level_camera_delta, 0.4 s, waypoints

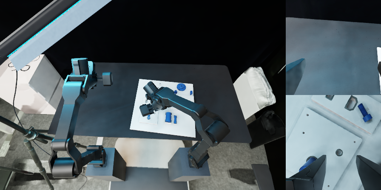R 54 795 407, -10 97 24, 93 1 36, 36. L -246 583 486, 0 63 78, 100 0 0, 86. Camera 867, -2 84 54, 100 2 0

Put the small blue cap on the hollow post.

R502506512493548518501 L500500500500500500500
